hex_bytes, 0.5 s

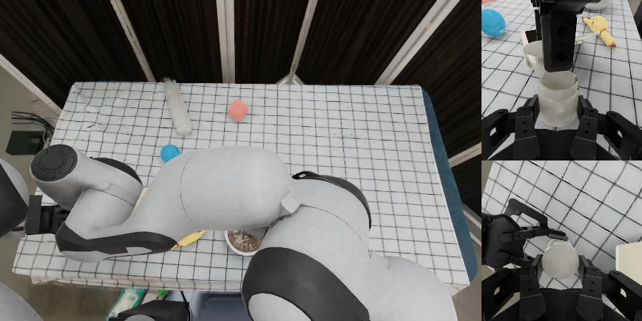R -400 712 151, -29 96 -3, 86 28 43, 43. L -431 782 140, 79 60 16, 18 2 -98, 45. Camera 830, 1 92 38, 100 -1 0

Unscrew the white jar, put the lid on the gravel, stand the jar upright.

8047FD8017F87F9829F5B800800800800800800F23
